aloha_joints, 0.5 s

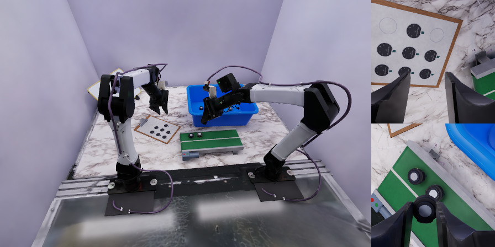R joints 38 78 56 -21 -20 11, 242 -34 148, 31 68 -66, 64 -66 -38, 27. L joints -15 100 82 -50 16 -5, 349 171 122, 27 -34 -90, -26 -93 27, 40. Camera -386 112 710, 73 -6 -68, -8 -100 0
[-0.258, 1.742, 1.429, -0.881, 0.271, -0.079, 0.44, 0.658, 1.370, 0.971, -0.371, -0.351, 0.198, 0.30]

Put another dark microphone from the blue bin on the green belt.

[-0.225, 1.981, 1.634, -1.140, 0.061, -0.318, 0.44, 0.776, 1.425, 1.002, -0.519, -0.083, -0.019, 0.17]
